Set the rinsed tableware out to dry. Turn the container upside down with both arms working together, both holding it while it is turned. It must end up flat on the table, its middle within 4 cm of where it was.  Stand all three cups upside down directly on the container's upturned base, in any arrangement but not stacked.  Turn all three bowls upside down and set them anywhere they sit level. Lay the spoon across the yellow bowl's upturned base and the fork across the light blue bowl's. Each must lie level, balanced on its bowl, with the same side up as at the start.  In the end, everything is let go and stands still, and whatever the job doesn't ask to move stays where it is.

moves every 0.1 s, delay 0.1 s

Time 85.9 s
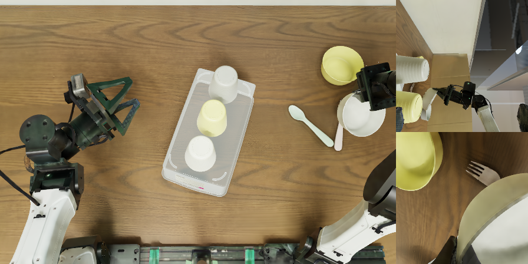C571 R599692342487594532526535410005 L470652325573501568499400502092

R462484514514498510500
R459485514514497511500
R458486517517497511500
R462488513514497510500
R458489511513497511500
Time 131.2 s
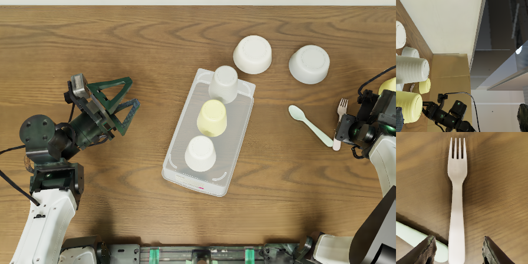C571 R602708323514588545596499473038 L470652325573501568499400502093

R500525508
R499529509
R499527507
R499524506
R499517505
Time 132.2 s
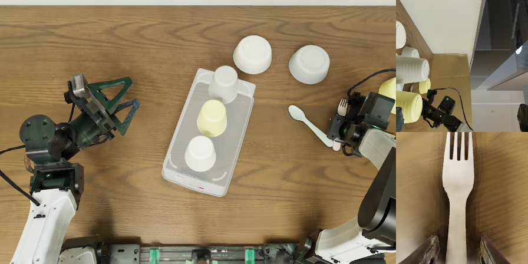C571 R602722328514588545597498474032 L470652325573501568499400502093

hold
hold
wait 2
R499500500500500501495
R499500500500500501495
R499500500500500501492
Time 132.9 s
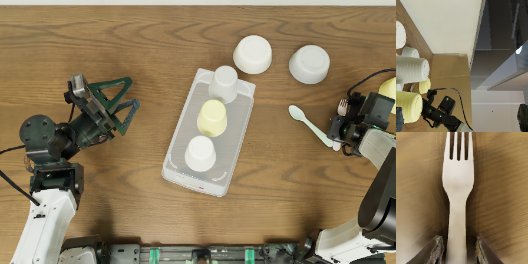C571 R602722328514588545597498474026 L470652325573501568499400502093

R499500500500500500492
R500500500500500500492
R500500500500500500492
R500500500500500500493
R500500500500500500494
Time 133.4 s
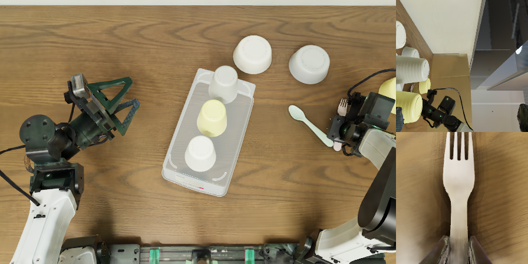C571 R602722328514588545597498474016 L470652325573501568499400502093

R500500500500500500495
R500500500500500500506
hold
hold
R500490501
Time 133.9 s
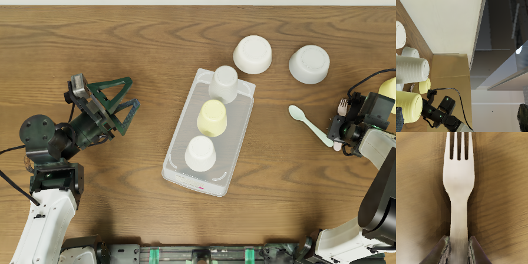C571 R602722328514588545597498474015 L470652325573501568499400502093

R499480502
R498464510
R497450520504498499500
R497447539508497497500
R496451549510497496500
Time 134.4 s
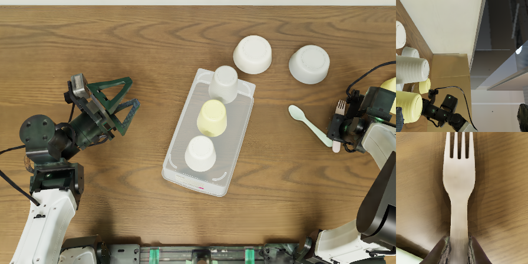C571 R599715329510591539597500476015 L470652325573501568499400502093

R493461547508498497500
R492473543504499498500
R492481542502499498500
R493482542502499498500
R493480544503499498500
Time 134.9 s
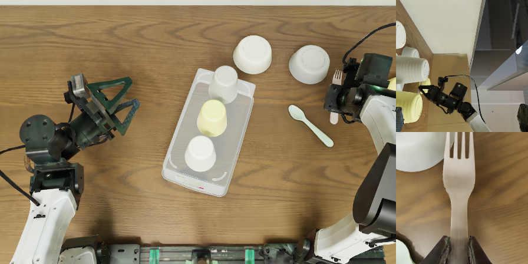C571 R595707344508590543598500481015 L470652325573501568499400502093

R493479545503499498500
R492480543503499498500
R491480543503499498500
R492480542503499498500
R494481540504499498500
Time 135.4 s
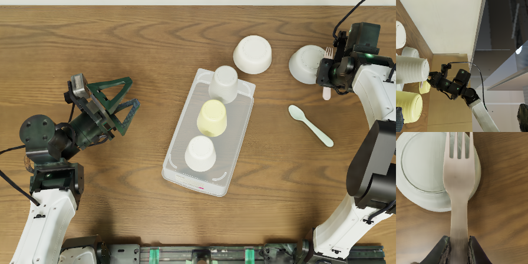C571 R590702360507590543599500484015 L470652325573501568499400502093

R496484531504500498500
R498492524503500498500
R499498519502500498500
R500502517
R500502515
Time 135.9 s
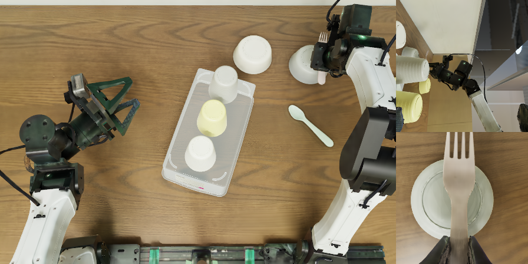C571 R587702369506589544599500486015 L470652325573501568499400502093

R500499515503500498500
R500496515503500498500
R501495516504500498500
R501495517504500498500
R501495516504500498500
